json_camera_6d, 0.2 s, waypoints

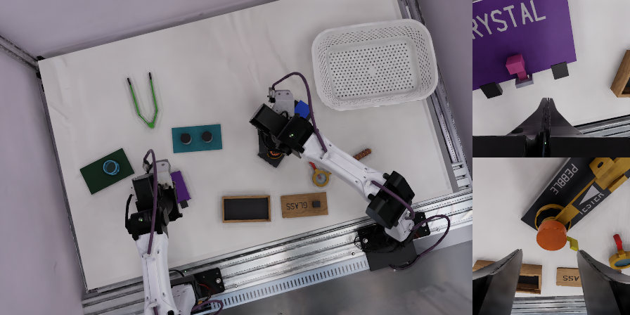R 113 -34 1230, -6 -11 99, 100 -8 5, 53. L -173 135 1225, 9 -18 98, 98 -15 -12, 0. Camera 1322, 0 -9 -100
{"right": {"position": [0.113, -0.034, 1.230], "rotation": [-0.071, -0.991, -0.117, 0.996, -0.077, 0.054], "gripper": 0.053}, "left": {"position": [-0.173, 0.135, 1.225], "rotation": [-0.171, -0.972, -0.162, 0.981, -0.152, -0.123], "gripper": 0.000}}

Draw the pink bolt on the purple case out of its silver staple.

{"right": {"position": [0.113, -0.034, 1.230], "rotation": [-0.070, -0.991, -0.115, 0.996, -0.076, 0.055], "gripper": 0.054}, "left": {"position": [-0.197, 0.129, 1.230], "rotation": [-0.294, -0.940, -0.171, 0.955, -0.296, -0.012], "gripper": 0.000}}
